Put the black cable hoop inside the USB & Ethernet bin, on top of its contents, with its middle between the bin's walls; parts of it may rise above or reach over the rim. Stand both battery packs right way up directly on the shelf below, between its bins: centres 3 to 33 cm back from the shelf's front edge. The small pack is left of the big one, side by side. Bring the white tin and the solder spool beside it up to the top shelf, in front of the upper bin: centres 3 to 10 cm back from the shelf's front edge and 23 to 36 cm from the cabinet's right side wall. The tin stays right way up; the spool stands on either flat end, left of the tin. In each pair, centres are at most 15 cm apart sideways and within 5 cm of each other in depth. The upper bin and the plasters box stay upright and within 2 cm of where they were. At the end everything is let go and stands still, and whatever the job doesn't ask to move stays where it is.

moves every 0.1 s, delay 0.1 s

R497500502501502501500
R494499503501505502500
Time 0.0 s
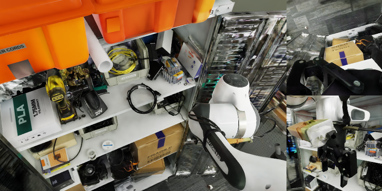C551 R563703353498600497401498483087e567617236

R485498508503511504495
R478497512505516506495
R468496517507523509491
R461496520508527510495
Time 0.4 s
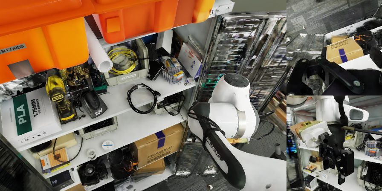C551 R559702355494600500400494493082e567617236

R457496521509530512490
R456496522509532512495
R456495521509533512490
R457494520509533513495
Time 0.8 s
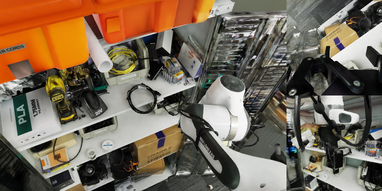C551 R547701362484598512404482521071e566617236

R457494519510534513489
R458494518510534513494
R459493517510534513490
R460493517510533513495
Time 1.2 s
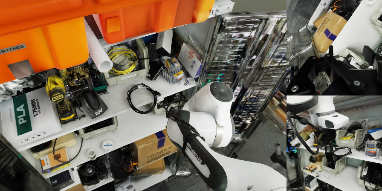C551 R533700370478594527419467549060e564617236

R461493517509534513490
R463493517509534513494
R463494519509534513490
R464495521509533513495
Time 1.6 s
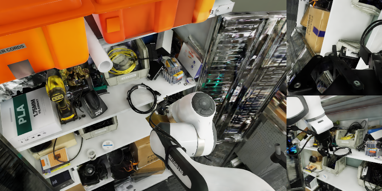C551 R520698375478587543444452568048e560617235

R468497520508530512492
R473498520507527510500
R482499516505520507500
R488498513504515505500
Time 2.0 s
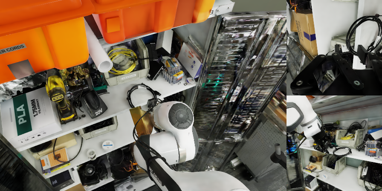C551 R509697380483581556471442576040e554617237

R495497511503510503500
R499496509502506502500
R500496508502503501500
R500496507
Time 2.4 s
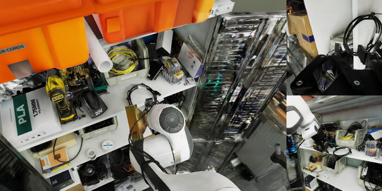C551 R507697381485580559480439577040e551617238

R500497506
R500497506
R499498505
R499499504
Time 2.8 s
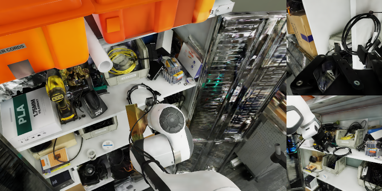C551 R507696382486579560481439577040e551617238

R499499502
hold
hold
hold
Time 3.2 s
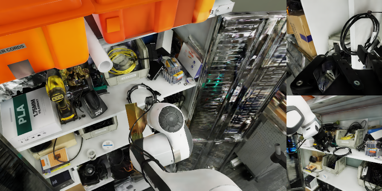C551 R506696383486579560482438577040e551617239

hold
R500502501
R500505503
R499511508
R497516512
R496522518
R495527522
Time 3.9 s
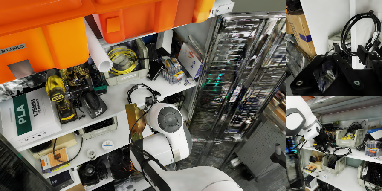C551 R506699385486579560481438576040e550617242

R494528525
R493528525
R494524522
R494520519
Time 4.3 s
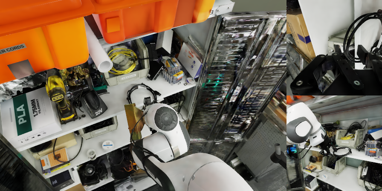C551 R505707391487579560481438576040e550617252

R495513514
R496508510
R497503505
R498501502
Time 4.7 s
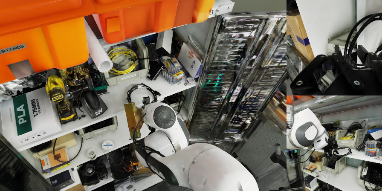C551 R504711395486579560482438577040e551618259

hold
hold
hold
hold
R500500500500500500460
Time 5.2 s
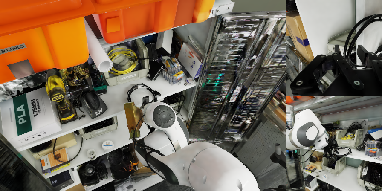C551 R504711395486579560482438577040e551618260

R500500500500500500460
R500500500500500500463
R500500500500500500473
R500500500500500500482
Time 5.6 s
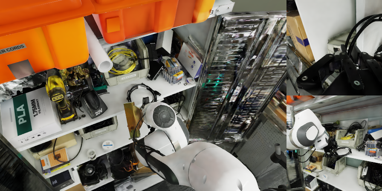C551 R504711395486579560482438577015e551618260

R500500500500500500486
R500500500500500500487
R500500500500500500487
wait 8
R500496500
R501493500
R501484500
R501475499
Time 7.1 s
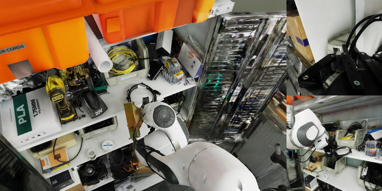C551 R504711395485579560482438576013e551618260

R502460499500495500490
R503449497501490499490
R503437497502483499490
R502430497504477500490
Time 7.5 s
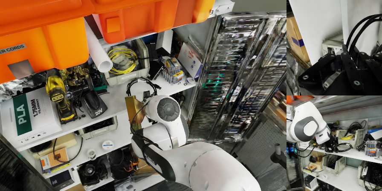C551 R504701397482577561480436575013e551617256

R497429503506473502490
R492431510508471504490
R484442522510473506490
R478452533511475507490
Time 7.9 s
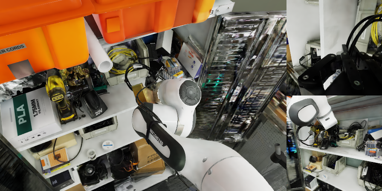C551 R505680400466572561466430563013e554617252

R472468545509480506490
R468481555508484506490
R466494561505489504490
R466501564503492503490
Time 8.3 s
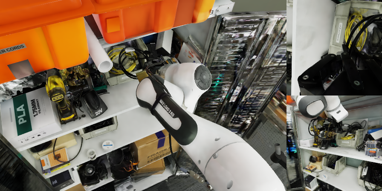C551 R500669412453563562461422550013e555618260

R467507562501494501490
R469509559500495500490
R474513550498495498490
R478515543495496497490
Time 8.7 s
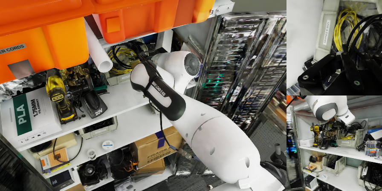C551 R493672428450562561460421547013e551623277

R482517532494497497490
R485518524493498496490
R487517514494498496490
R488518507493498496490
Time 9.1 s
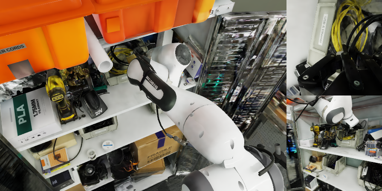C551 R490677438452566558457425549013e549628288

R489519501493498497490
R490520498493497497490
R491519496494497498490
R491517494494497498490
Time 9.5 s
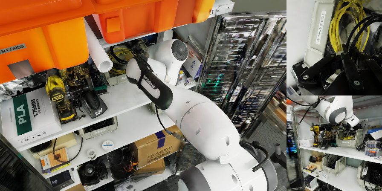C551 R489678441454568557455426551013e548630291

R492516494495498499490
R492516493495498499490
R492515493495498499490
R492515493495498499490
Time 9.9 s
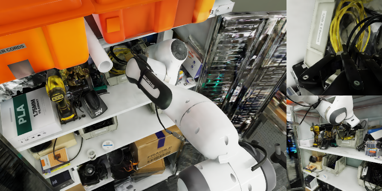C551 R489679441454568557455427551013e547630291

R493514493495498499490
R493513492495498499490
R494513492495498499490
R494513492495498499490
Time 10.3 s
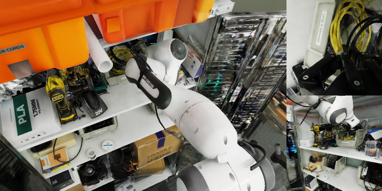C551 R488679441454568556454427551013e547631292

R494513492496498499490
R493511492496498499490
R492510492496498499490
R490507491496497500490
R489505490496496500490
R487505490496495500490
R486506489496495500490
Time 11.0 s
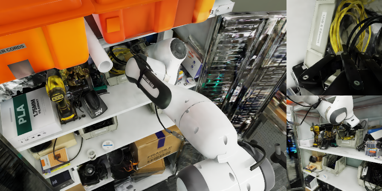C551 R488679441453569556454427551013e547631292

R487509490497495500490
R487512490497496499490
R488513491497496499490
R488514491497496499490
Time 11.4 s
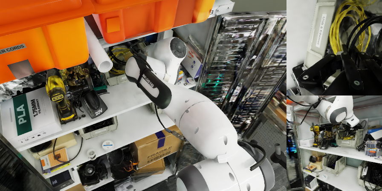C551 R487679440453569555454428551013e547631292

R489513491497496499490
R490512491497496499490
R490512491497496499490
R491512491497496499490
R491511491497496499490
R491511491498496499490
R491511491498496499490
R491511491498496499490
R495506495498496499518
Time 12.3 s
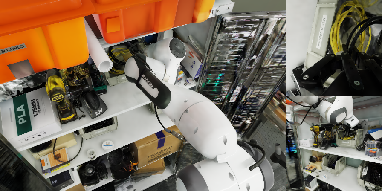C551 R487679440453569554454428552013e547631292

R500500500498496499518
R500500499497496499518
R501498501499497500511
R501497501
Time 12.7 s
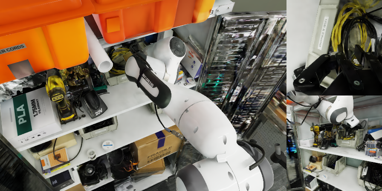C551 R487680440452571552453429553030e547631292

R499496500
R498496500
R498495500
R498496500
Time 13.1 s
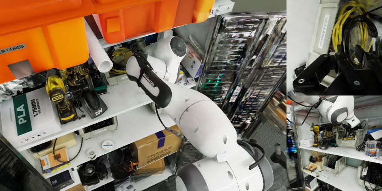C551 R487680440452571552453429553031e547632293

R498496500
R499498500
hold
hold
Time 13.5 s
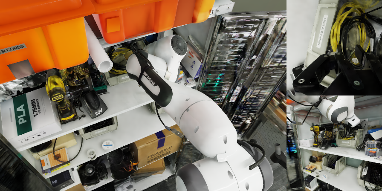C551 R487679440451571552452429551031e547632293

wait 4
R501497498
R502495496
R507492489500503500500
R510489482500505501500
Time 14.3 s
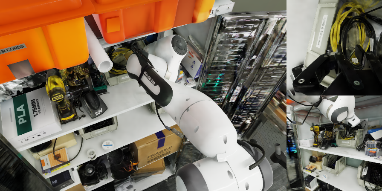C551 R487679440451570552452429551031e547631292

R516488469499511503500
R521489457499517505500
R528493446497525507500
R532497438495529508500
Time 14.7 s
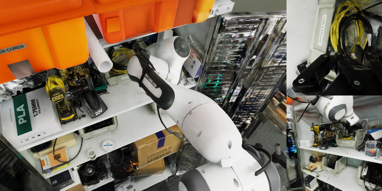C551 R490676437454569555459428556031e548628287

R540500434492531508513
R544500434490531509513
R548500442488531511519
R550500451487531513510
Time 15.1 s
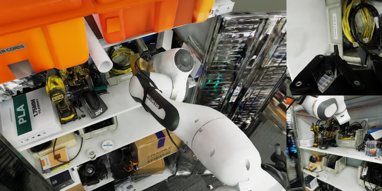C551 R500675423465571561483431571044e552621273

R548502465488531515517
R545505475488530515509
R543507486489530516515
R540508494490530516507
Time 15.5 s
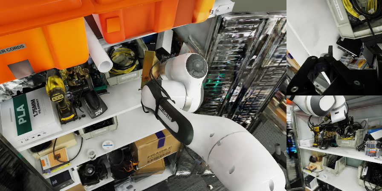C551 R514674416472574562516440579062e556618263

R539508500490531516513
R537507503490531516507
R534507511492531516509
R532507520493531515500
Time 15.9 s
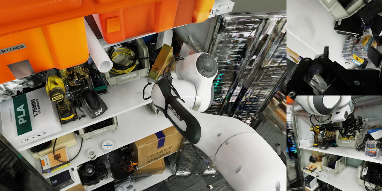C551 R526676417477575562549454574076e558618263

R528508534494532514500
R525509545495532513500
R520510548496530512500
R516509549496527510500
